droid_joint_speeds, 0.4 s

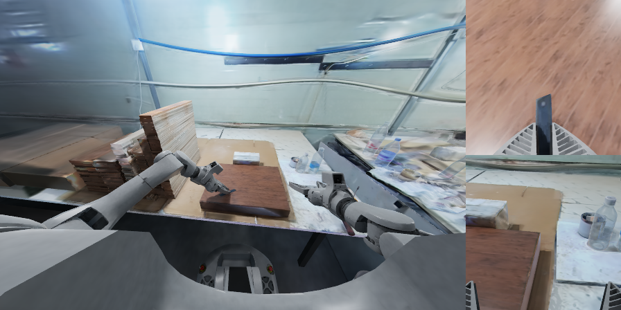R joints -118 -2 18 -157 6 -60 12, 227 -307 200, 90 0 -44, 1 -100 3, 119. L joints 61 42 31 -109 -11 56 -50, 295 61 78, 29 -57 -77, -89 -45 0, 12. Base. Camera -235 27 631, 86 0 -51, 1 -100 0

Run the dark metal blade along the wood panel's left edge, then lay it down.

[0.00, 0.00, 0.00, 0.00, 0.00, 0.00, 0.00, 0.01, -0.01, 0.01, 0.00, -0.01, 0.00, 0.02, 0.00, 0.93, 0.000, 0.000, 0.000]
